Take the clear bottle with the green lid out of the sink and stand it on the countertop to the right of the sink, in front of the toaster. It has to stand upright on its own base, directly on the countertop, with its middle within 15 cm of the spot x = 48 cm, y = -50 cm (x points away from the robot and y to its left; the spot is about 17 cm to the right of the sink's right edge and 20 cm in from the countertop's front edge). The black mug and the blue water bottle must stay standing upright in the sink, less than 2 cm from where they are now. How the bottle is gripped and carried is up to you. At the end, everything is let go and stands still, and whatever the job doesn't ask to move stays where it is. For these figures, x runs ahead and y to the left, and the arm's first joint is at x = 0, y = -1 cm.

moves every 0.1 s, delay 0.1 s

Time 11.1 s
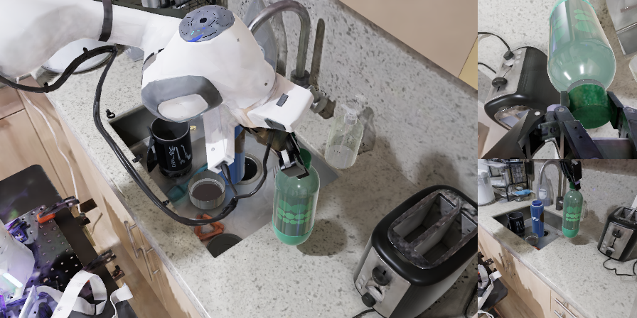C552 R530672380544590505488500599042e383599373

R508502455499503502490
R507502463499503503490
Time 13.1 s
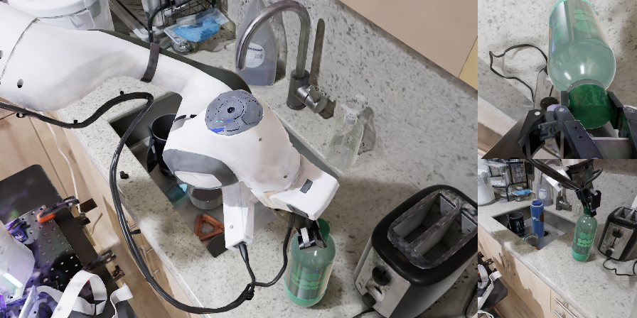C552 R537687354542591503493500600042e395603374

R496502497
R496502497
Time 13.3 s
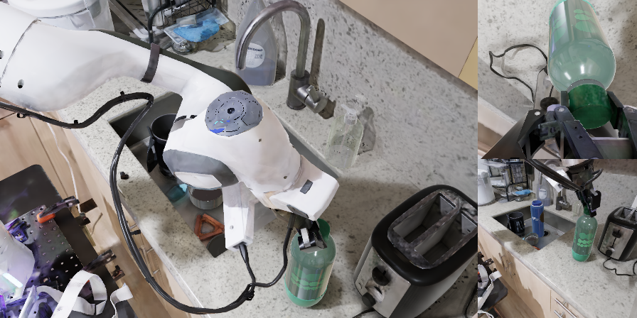C552 R537687354542591503493500600042e395603374

R495502497
R495502498
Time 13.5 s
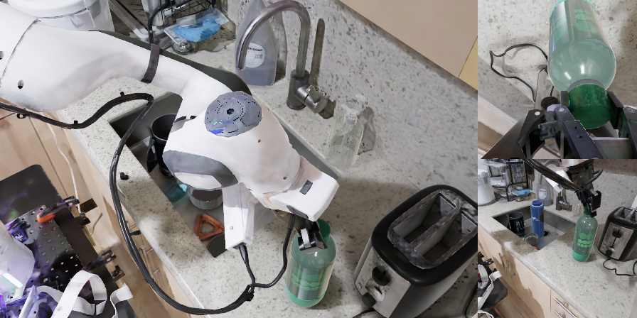C552 R537687354542590503493500600042e395603374

R495502498
R495502499
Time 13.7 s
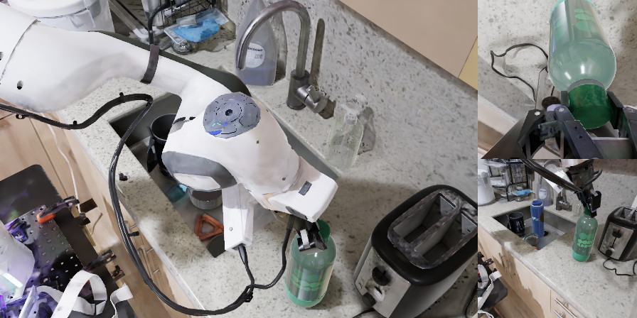C552 R537687354543590503493500600042e395603374

R496503500
R497503500
